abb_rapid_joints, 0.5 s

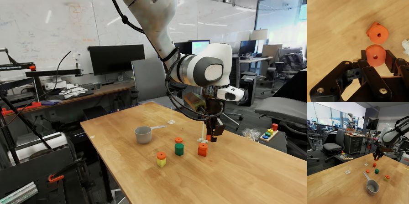R joints -1 44 -3 -96 3 140 24, 676 -31 92, 0 2 -100, 48 87 1, 36. Camera 209 -355 429, 51 80 -32, 83 -55 -6
MoveAbsJ [-0.6,44.4,-2.7,-95.9,3.4,140.2,23.8], vmax, fine, tool0;
g_MoveTo 36.2;

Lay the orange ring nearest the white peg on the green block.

MoveAbsJ [6.0,34.3,-3.5,-112.2,2.6,146.2,30.9], vmax, fine, tool0;
g_MoveTo 0.0;
